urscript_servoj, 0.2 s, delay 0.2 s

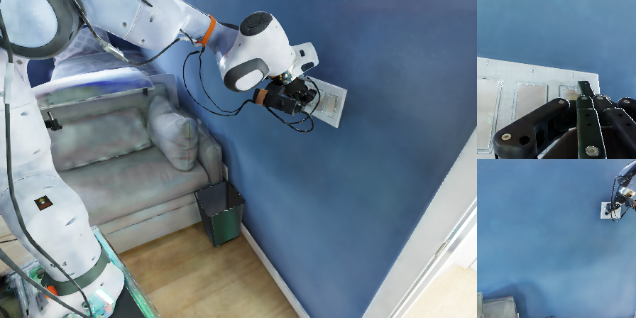R joints 6 5 -18 -116 33 164 -37, 713 -154 376, 71 -2 -70, 3 100 0, 0. Camera 36 -523 658, 59 59 -56, 70 -72 -2
servoj([0.1121, 0.0945, -0.3209, -2.0204, 0.5748, 2.8624, -0.6470])
rq_move(255)

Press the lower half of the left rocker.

servoj([0.1118, 0.0375, -0.3374, -2.0708, 0.5097, 2.8586, -0.5930])
rq_move(254)
